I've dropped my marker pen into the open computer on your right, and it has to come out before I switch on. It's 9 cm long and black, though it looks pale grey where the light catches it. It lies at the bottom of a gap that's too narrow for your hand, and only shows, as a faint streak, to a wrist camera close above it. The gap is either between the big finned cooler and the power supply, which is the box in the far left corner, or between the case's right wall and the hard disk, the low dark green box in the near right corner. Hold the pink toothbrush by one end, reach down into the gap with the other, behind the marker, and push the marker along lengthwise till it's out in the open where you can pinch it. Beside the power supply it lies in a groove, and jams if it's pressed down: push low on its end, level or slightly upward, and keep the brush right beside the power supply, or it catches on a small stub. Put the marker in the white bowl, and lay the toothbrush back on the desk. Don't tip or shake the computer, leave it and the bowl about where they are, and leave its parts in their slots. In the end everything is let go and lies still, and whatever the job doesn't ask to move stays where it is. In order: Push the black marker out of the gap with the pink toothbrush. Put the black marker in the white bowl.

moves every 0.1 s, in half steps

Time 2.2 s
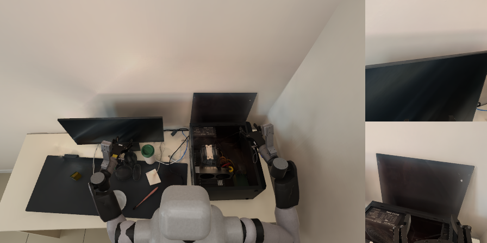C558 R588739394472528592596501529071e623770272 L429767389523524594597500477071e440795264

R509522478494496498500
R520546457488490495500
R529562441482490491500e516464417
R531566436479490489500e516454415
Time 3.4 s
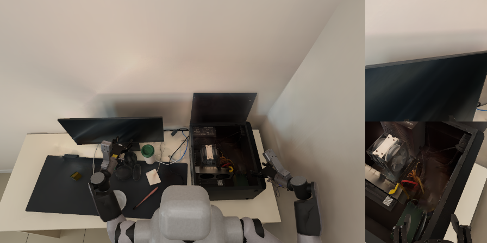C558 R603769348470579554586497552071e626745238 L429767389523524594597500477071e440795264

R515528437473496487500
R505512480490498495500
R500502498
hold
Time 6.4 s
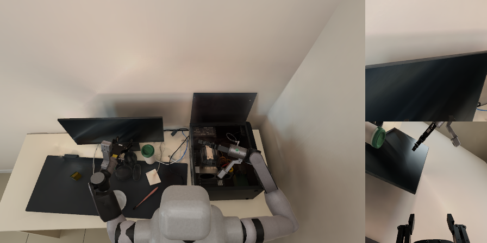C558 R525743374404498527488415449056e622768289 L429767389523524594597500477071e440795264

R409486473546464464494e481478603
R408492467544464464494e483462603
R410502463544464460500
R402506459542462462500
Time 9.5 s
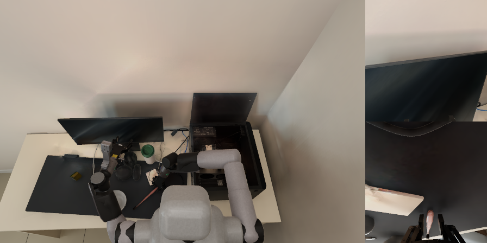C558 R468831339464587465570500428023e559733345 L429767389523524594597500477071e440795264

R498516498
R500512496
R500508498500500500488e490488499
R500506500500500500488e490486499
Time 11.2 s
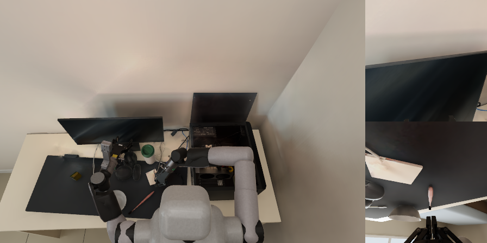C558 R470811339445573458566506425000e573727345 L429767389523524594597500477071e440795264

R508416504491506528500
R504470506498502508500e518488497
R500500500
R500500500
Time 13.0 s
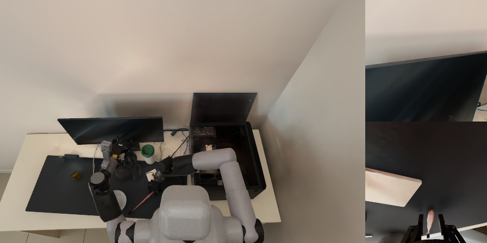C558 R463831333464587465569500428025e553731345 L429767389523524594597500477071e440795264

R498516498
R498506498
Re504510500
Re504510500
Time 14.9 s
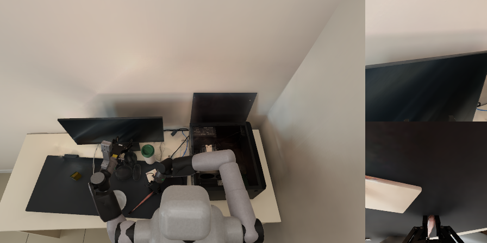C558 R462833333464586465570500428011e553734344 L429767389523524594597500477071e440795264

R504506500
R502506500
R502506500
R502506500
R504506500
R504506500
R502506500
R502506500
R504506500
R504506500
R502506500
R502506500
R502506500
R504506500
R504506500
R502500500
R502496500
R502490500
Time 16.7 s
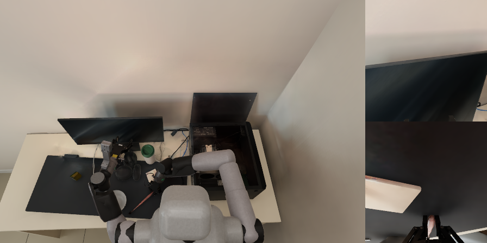C558 R462833333464587465570499428011e553733344 L429767389523524594597500477071e440795264

R502484500
R500476502
R500472502
R498480502
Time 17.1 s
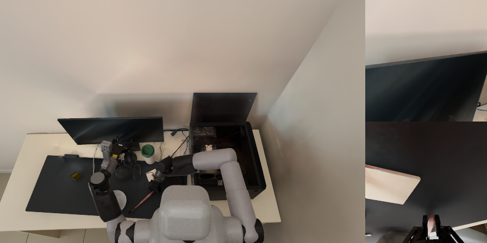C558 R463829333464587465570499428011e554731345 L429767389523524594597500477071e440795264

R500492502
hold
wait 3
R511472517489508511490
R522444533479518521490
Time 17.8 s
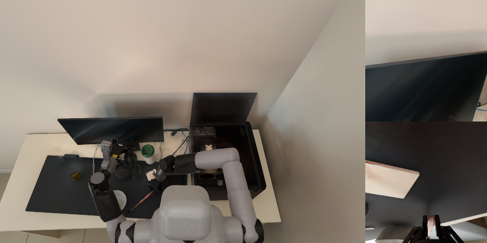C558 R464824334459583461567499426011e560730345 L429767389523524594597500477071e440795264

R534410540476518531490
R535384528478510537490
R531360516482508543490
R526350505484508547490
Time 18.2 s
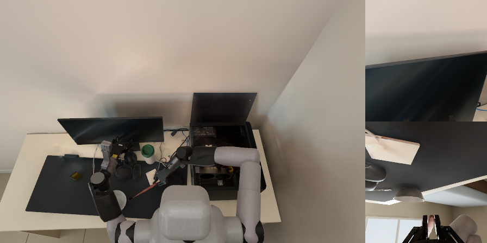C558 R470800338436561454561504421011e581728344 L429767389523524594597500477071e440795264

R512346499479516551490
R498350500475524555490
R492366504469532553490
R490382505466536546490
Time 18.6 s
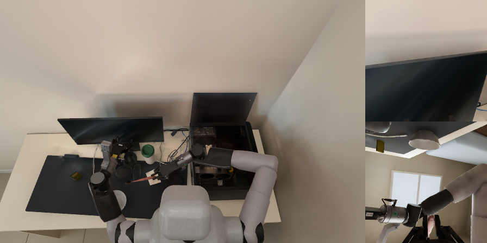C558 R469770338411524461542508410011e599731337 L429767389523524594597500477071e440795264

R488396509464538542490
R485404513462540538490
R487418521460542532490
R487424527458542530490
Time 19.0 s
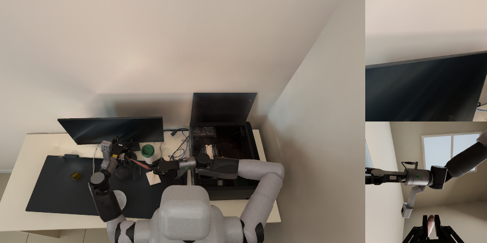C558 R465751344401491489512489401011e607739332 L429767389523524594597500477071e440795264

R488434533455540528490e509548480
R490440538451540524490e497548488
R494446544449538521490
R496446544449536521490
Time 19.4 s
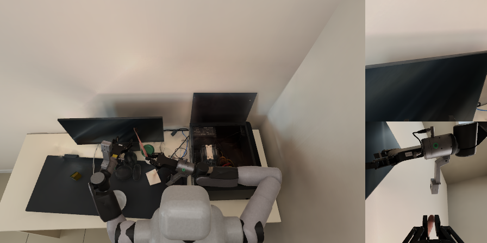C558 R464739354406478525487455412011e606747330 L429767389523524594597500477071e440795264

R502450546447532519490
R506452544445530517490
R518454549443528517490
R526456545443524519490
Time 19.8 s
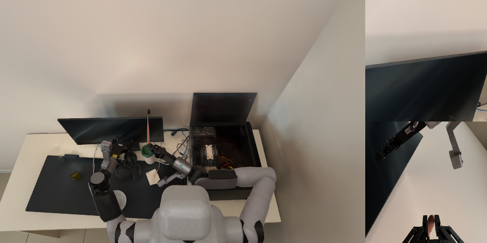C558 R467731366417485554477421443011e602750331 L429767389523524594597500477071e440795264

R540462548441522517490
R550466545441520517490
R562468541441518519490e505514490
R570474540441516519490e511516487
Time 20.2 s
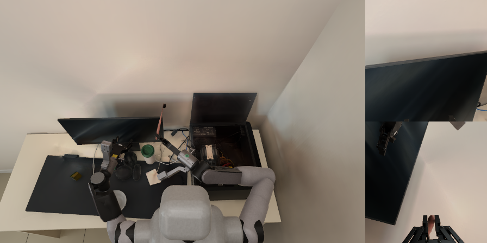C558 R478726375426504568482402487011e602752330 L429767389523524594597500477071e440795264

R582484534439512521490
R591490529439508523490
R607498525441510527490
R617500522442512529490
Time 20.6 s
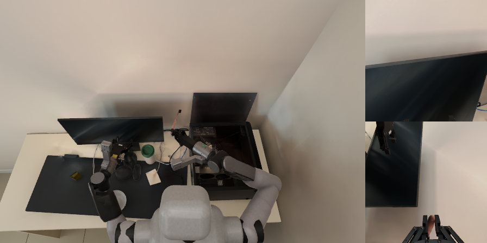C558 R496725379427523565499405532011e609756322 L429767389523524594597500477071e440795264

R631508517442514531490
R641510517444516533490
R649520514446522531490
R652526512448524529490
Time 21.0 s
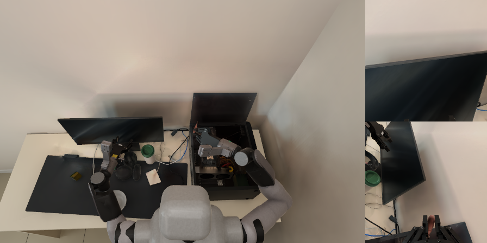C558 R523727380427531561524428565011e619761306 L429767389523524594597500477071e440795264

R648532502455526528490
R648536498457528526490e533516396
R645542485459530524490e525516395
R645544479461532520490
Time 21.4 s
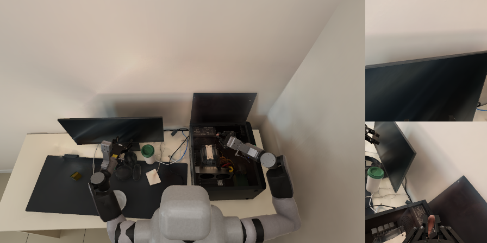C558 R552733377433536564548455575011e625765286 L429767389523524594597500477071e440795264

R636546463465530518490
R630544457467532516490
R621544444469532512490e499502396
R614542434469530510490e500488390
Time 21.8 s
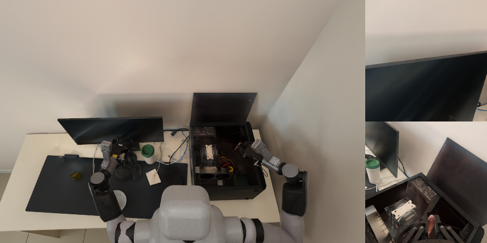C558 R577740367442544569567478571011e624768268 L429767389523524594597500477071e440795264

R594552421468526504490
R578552414468524502490
R558554415468518500490
R546556418468514498490e491446393
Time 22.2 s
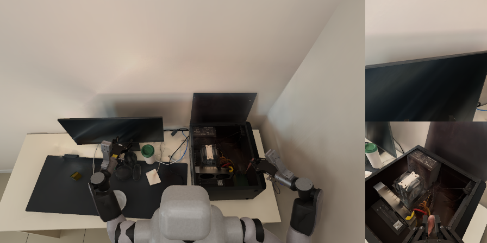C558 R590749351451558565577493564011e622765250 L429767389523524594597500477071e440795264

R538566428468508494490e493432398
R539576438469504488490
R522550463480502493490
R511520487492502500490
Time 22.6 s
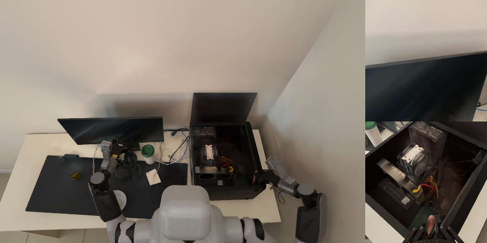C558 R596760341455570556578500563011e621755236 L429767389523524594597500477071e440795264

R502504496
hold
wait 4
R508516496
R514532495500502500490
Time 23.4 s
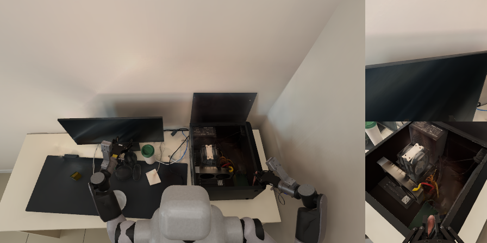C558 R597762340455570556578500563011e620755235 L429767389523524594597500477071e440795264

R514550493496504502490
R512558491496504502490e482474459
R508556490e484464455
R507558484494502502490
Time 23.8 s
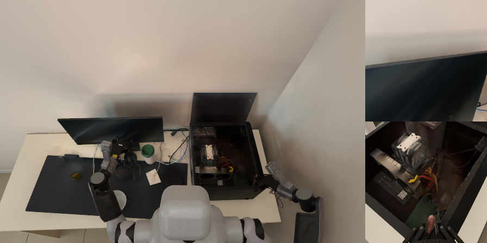C558 R599772339456570556579501561011e616752228 L429767389523524594597500477071e440795264

R501542488
R501528490500498502490e491474478
R500514496e497472482
R504510494
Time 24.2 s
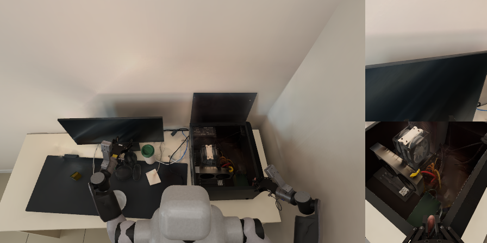C558 R599777338454570555578502562011e614749225 L429767389523524594597500477071e440795264

hold
hold
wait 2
R496508500
R492514502500498496490
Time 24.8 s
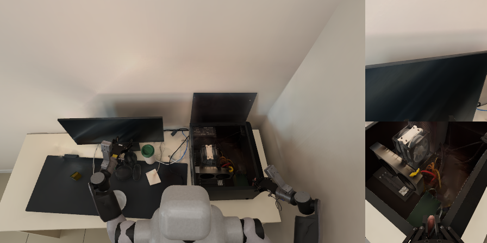C558 R598777338455570555578502562011e614748224 L429767389523524594597500477071e440795264

R492516504
R492514504498500498490e510478499
R493508512e516478505
R493506516496502498490
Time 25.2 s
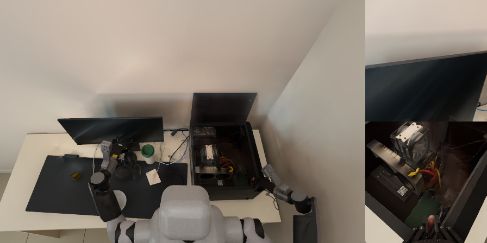C558 R597780339456571555579501562011e616746225 L429767389523524594597500477071e440795264

R495502524498504498490
R494500530500506498490
R496498536502506500490
R496498538502506500490
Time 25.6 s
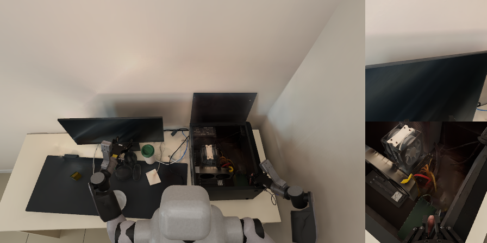C558 R597780345459571557582501558011e619747229 L429767389523524594597500477071e440795264

R496498538502508500490
R494498538504508500490
R494498532502506500490
R495498528500506500490
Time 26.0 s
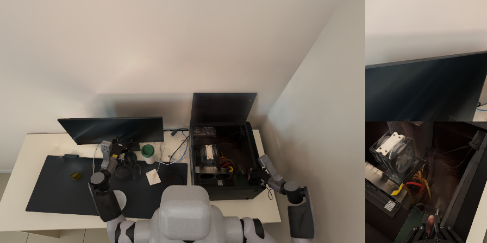C558 R597780352462571560585500553011e622749234 L429767389523524594597500477071e440795264

R497498518
R498498506
hold
hold
R500498508502498500490
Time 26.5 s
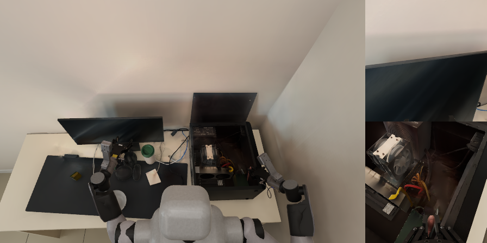C558 R596780354463571560585500552011e623750236 L429767389523524594597500477071e440795264

R499498514504496500490
R497498522506496500490
R497498524506496500490
R497498526506494500490
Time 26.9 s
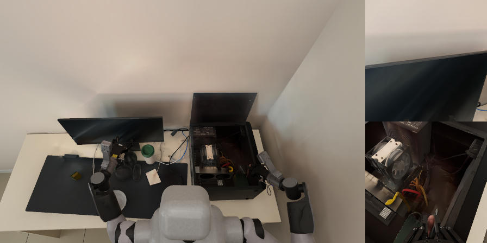C558 R596779358461568562584498555011e624750238 L429767389523524594597500477071e440795264

R499498526508494500490
R499498524506496500490
R501498522506498502490
R499498514
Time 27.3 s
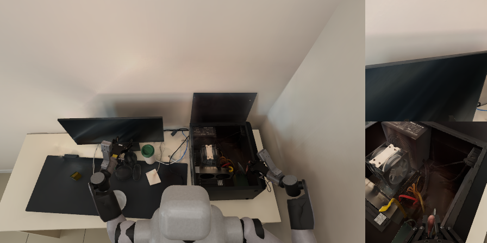C558 R596779362459565564582497557011e626750241 L429767389523524594597500477071e440795264

R500500504
hold
hold
R498498500500498496490
R498498498500496494490
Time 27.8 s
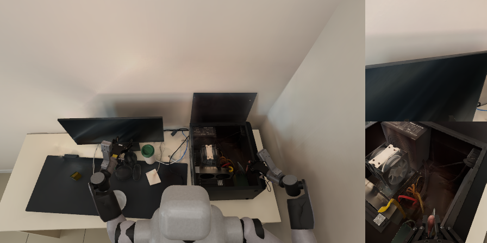C558 R596779362459565564582496557011e626750241 L429767389523524594597500477071e440795264

R496498504504496494490
R495500510506496496490
R493502516508496498490
R495500520510498499490
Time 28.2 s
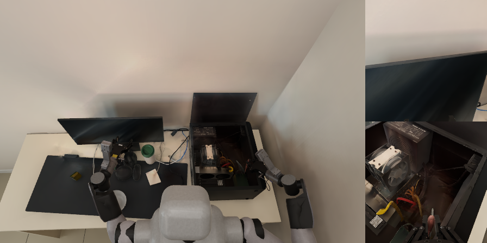C558 R595779364458563566580491559011e626750242 L429767389523524594597500477071e440795264

R495500520510498501490
R491498520510496503490
R491500520510498503490
R491500520510498503490
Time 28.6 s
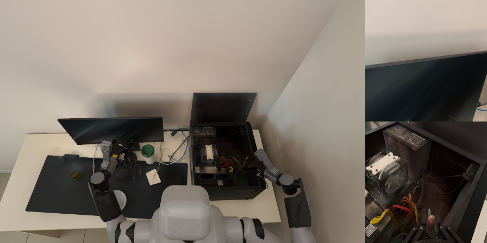C558 R593778368456557569579488560011e626751243 L429767389523524594597500477071e440795264

R493500510
hold
hold
hold
R502500506502502502490
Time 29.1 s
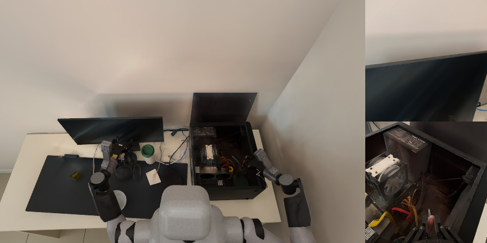C558 R592778369456556570579488560011e626752243 L429767389523524594597500477071e440795264

R501502510504504504490
R495502514506502506490
R489500517506500506490
R487500517506502506490
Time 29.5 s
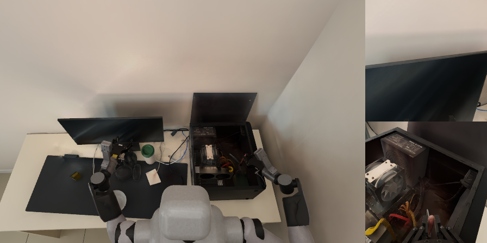C558 R591779372455551573581488558011e626753244 L429767389523524594597500477071e440795264

R487498517508502506490
R489500513506500506490
R495502510502502506490
R489482481512492493490
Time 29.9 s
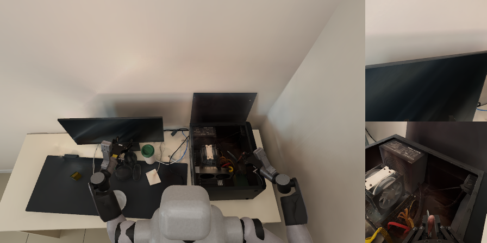C558 R589778374453546575581487558011e626754244 L429767389523524594597500477071e440795264

R478464455523482479490
R470460460531478472490
R465460478540478468490
R477478489523486481490
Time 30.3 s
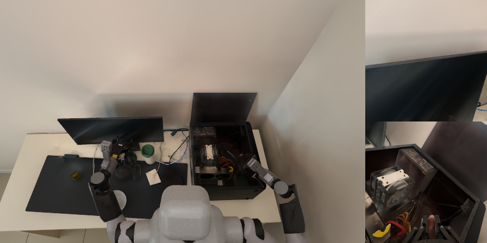C558 R583770368450538578566459563011e622755237 L429767389523524594597500477071e440795264

R492496494504496496490
hold
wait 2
R477484513525492489490
R453468528547482478490
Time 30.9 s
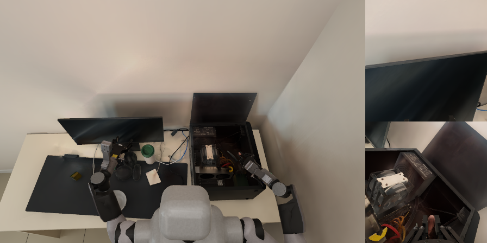C558 R580767370449531580560446559011e622755238 L429767389523524594597500477071e440795264

R435462525555476477490
R433460519555474477490
R431462511555474477490
R428462506557474477490
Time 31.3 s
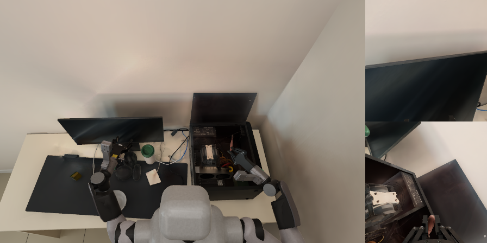C558 R567759373438508578538416539011e623758244 L429767389523524594597500477071e440795264

R426462500555474477490
R424462494555472477490
R424462490555472477490
R425466488555472477490
